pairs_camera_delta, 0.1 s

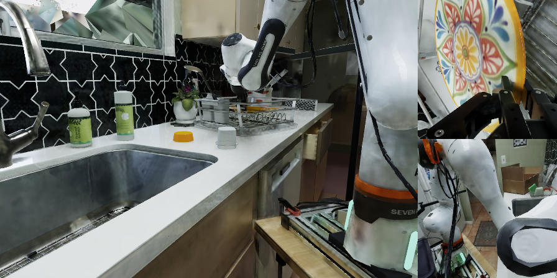R 153 -138 1217, 23 57 79, -24 82 -52, 16. Camera 459, 0 -98 -20

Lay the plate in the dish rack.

position x=+0 y=+5 z=-2 rotation rx=-0.6 ry=+0.2 rz=-0.1 grip=-16
